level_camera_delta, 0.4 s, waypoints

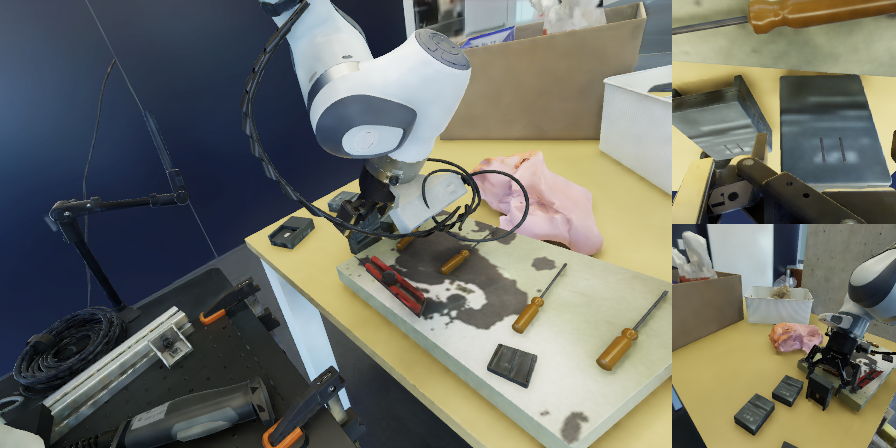R -20 319 539, -36 82 44, -78 0 -63, 87. Camera 377, -11 49 86, 97 22 0

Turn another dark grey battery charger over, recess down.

R502501501500500500501
